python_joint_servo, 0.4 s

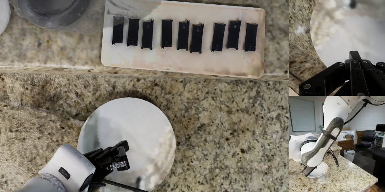R joints 40 24 -1 -115 -50 127 64, 534 271 53, 38 -49 -78, -7 83 -55, 2. Camera 554 222 803, 12 1 -99, 3 -100 -1
arm.servo_j([0.692, 0.413, -0.013, -2.013, -0.880, 2.214, 1.124])
arm.gripper.move(0.002)

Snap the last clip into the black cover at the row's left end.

arm.servo_j([0.694, 0.396, -0.013, -2.029, -0.878, 2.211, 1.111])
arm.gripper.move(0.001)
